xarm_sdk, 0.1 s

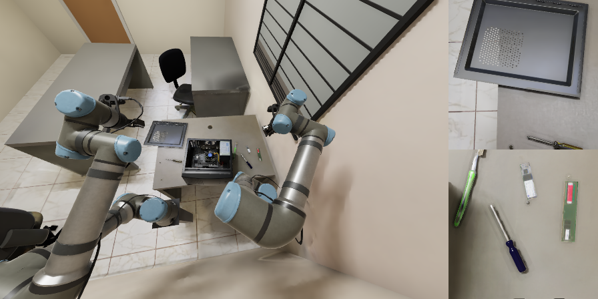R 337 -377 421, 13 0 -99, 0 -100 -1, 18. L 379 373 519, 47 1 -88, 0 -100 -1, 88. Camera -110 5 1075, 48 -12 -87, -13 -99 6
right.set_servo_cartesian([337.0, -376.9, 420.7, -179.7, -7.2, -0.2])
right.set_gripper_position(170)
left.set_servo_cartesian([378.7, 373.0, 519.4, -179.4, -28.3, -0.1])
left.set_gripper_position(850)

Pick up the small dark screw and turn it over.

right.set_servo_cartesian([338.7, -380.8, 416.1, -179.6, -6.5, -0.2])
right.set_gripper_position(168)
